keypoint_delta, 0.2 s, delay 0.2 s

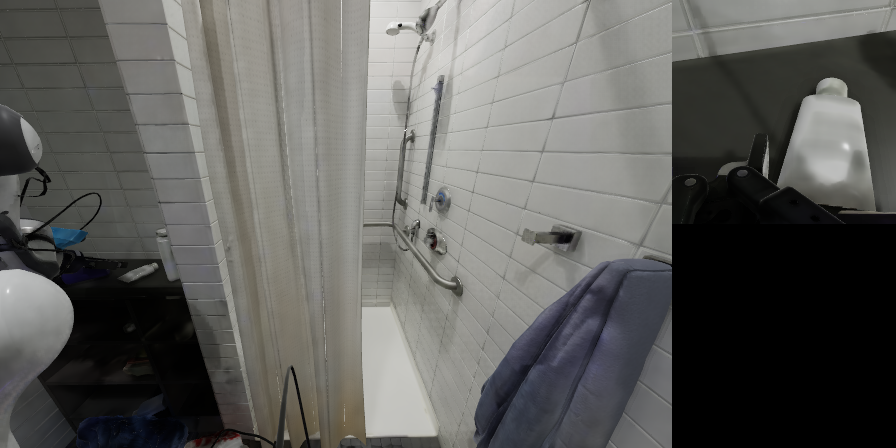R -814 405 692, 19 53 83, 98 0 -22, 87. Camera 945, 0 34 94, 100 0 0

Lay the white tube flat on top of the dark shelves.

R500497499506501500497500501
